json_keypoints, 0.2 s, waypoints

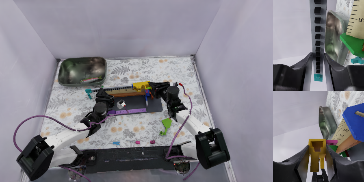R 379 -139 195, 88 38 -29, -30 -2 -95, 33. L 347 151 199, 97 -15 -20, -21 -1 -98, 22. Camera -81 -27 966, 48 -3 -88, -4 -100 1
{"right": {"points": [273.9, -184.9, 230.3, 387.2, -138.3, 220.7, 371.1, -139.5, 170.2]}, "left": {"points": [230.5, 168.8, 222.9, 342.3, 150.3, 178.0, 351.0, 150.7, 219.4]}}

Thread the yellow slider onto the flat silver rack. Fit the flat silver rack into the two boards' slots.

{"right": {"points": [274.0, -179.3, 235.5, 383.1, -133.6, 212.8, 377.5, -134.0, 193.7]}, "left": {"points": [230.3, 161.4, 226.0, 344.6, 143.3, 192.8, 348.7, 143.7, 212.4]}}
